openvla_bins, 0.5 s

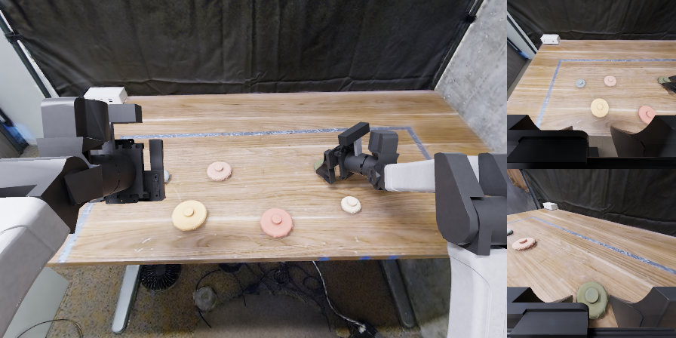R 228 -6 828, -55 -25 80, 79 -45 41, 74. L -210 41 507, -3 -8 100, 100 -3 3, 74. Camera 626, -1 -68 -73

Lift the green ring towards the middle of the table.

126 127 133 127 126 126 255 128 128 128 128 128 128 255
